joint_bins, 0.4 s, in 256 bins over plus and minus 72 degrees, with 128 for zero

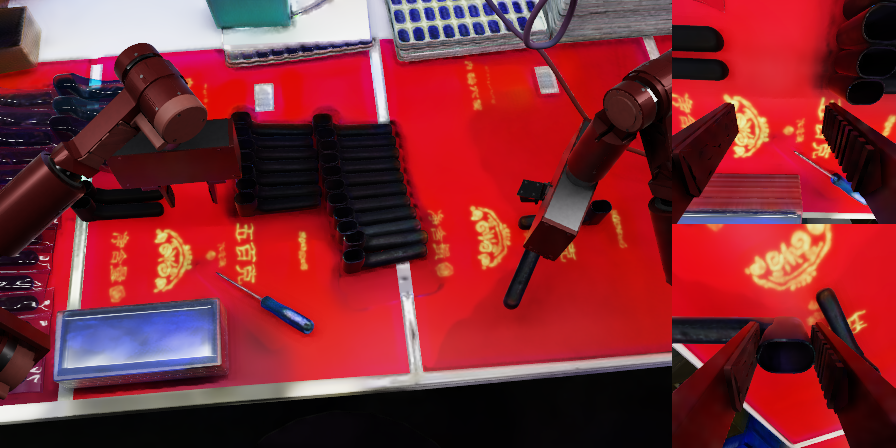R joints 140 -67 -109 -97 44 135 -28, 428 -310 106, 0 0 -100, 84 -54 0, 32. L joints 27 83 -32 -78 -56 110 -59, 529 188 91, -1 1 -100, 2 -100 -1, 55. Camera 73 14 949, 42 -4 -91, -8 -100 0

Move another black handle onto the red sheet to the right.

123 138 142 136 120 124 180 56 125 138 132 136 129 126 124 155
